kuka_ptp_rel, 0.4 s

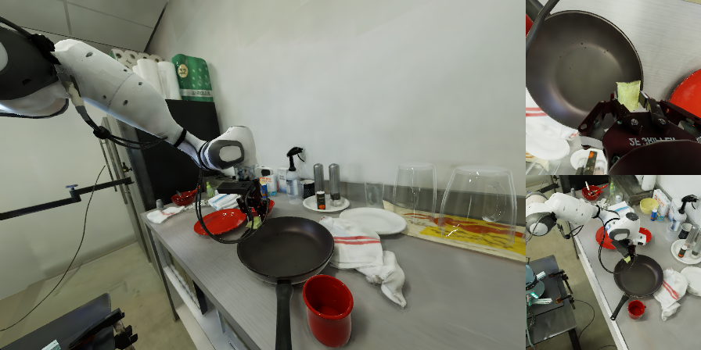R joints -2 25 -6 -106 -1 131 -18, 634 -88 94, 0 -4 -100, -21 98 -4, 47. Camera 281 -538 394, 66 72 -22, 71 -70 -13

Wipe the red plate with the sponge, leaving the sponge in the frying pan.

PTP_REL {A1 -4.07, A2 2.72, A3 -1.15, A4 2.79, A5 0.90, A6 -0.07, A7 -5.52}
GRIP(7.7)
